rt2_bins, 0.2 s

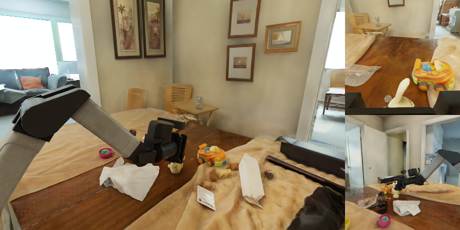R 593 40 71, 89 38 -25, 39 -92 -4, 35. Camera 126 -466 437, 63 72 -29, 76 -65 0

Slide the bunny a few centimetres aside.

0 128 128 128 129 128 128 152
